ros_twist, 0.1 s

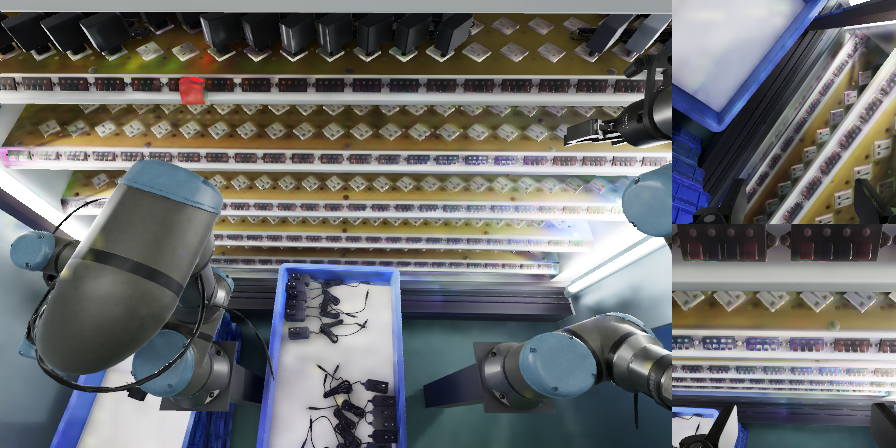R 375 -440 424, 49 2 -87, 2 -100 -1, 88. L 268 622 49, 28 3 -96, 79 56 25, 72. Camera -98 39 956, 48 1 -88, 0 -100 -1

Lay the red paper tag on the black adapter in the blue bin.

right_twist: {linear: {x: 0.000, y: 0.000, z: 0.000}, angular: {x: 0.00, y: 0.00, z: 0.00}}
right_gripper: {position: 0.088}
left_twist: {linear: {x: 0.088, y: -0.074, z: 0.142}, angular: {x: 0.48, y: -0.14, z: -0.66}}
left_gripper: {position: 0.072}
